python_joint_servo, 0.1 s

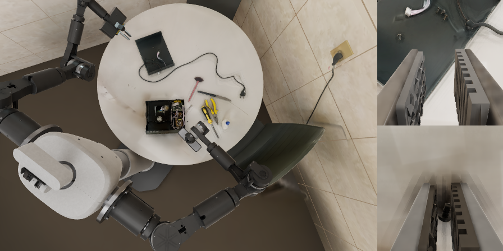R joints -18 64 -14 -99 70 72 90, 352 -259 12, -1 0 -100, -19 -98 0, 7. L joints -131 -89 78 -71 -41 111 80, 629 368 139, 5 -71 -71, -100 -7 -1, 15. Camera 298 -293 1338, 10 7 -99, 58 -81 0
right.servo_j([-0.317, 1.124, -0.237, -1.736, 1.216, 1.262, 1.563])
right.gripper.move(0.007)
left.servo_j([-2.285, -1.551, 1.356, -1.247, -0.715, 1.935, 1.398])
left.gripper.move(0.015)

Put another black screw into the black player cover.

right.gripper.move(0.000)
